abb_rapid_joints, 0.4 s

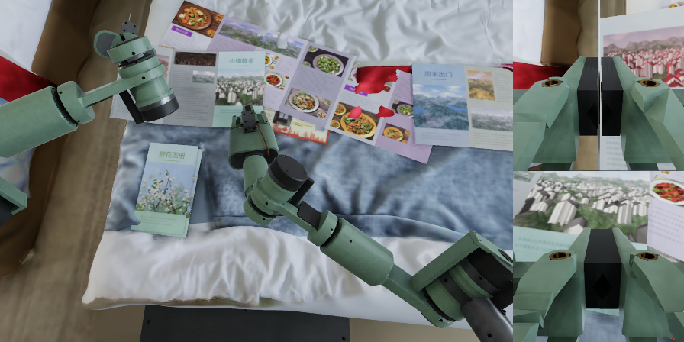R joints 148 -97 -132 -63 -2 65 54, 651 12 32, 80 17 -58, 20 -98 0, 0. L joints 15 86 -20 -53 -29 95 -51, 734 291 141, 51 47 -72, 2 -85 -53, 2. Camera 302 -70 734, 27 7 -96, 7 -100 -6
T_ROB_R: MoveAbsJ [148.0,-96.7,-132.5,-63.3,-1.9,65.4,53.5], vmax, fine, tool0;
T_ROB_R: g_MoveTo 0.0;
T_ROB_L: MoveAbsJ [15.2,86.0,-20.0,-52.7,-29.1,94.9,-50.8], vmax, fine, tool0;
T_ROB_L: g_MoveTo 1.9;

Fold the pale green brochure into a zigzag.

T_ROB_R: MoveAbsJ [147.4,-97.2,-131.5,-62.7,-2.6,64.8,53.1], vmax, fine, tool0;
T_ROB_L: MoveAbsJ [15.7,85.2,-20.4,-54.0,-28.9,94.9,-51.2], vmax, fine, tool0;
T_ROB_L: g_MoveTo 0.0;
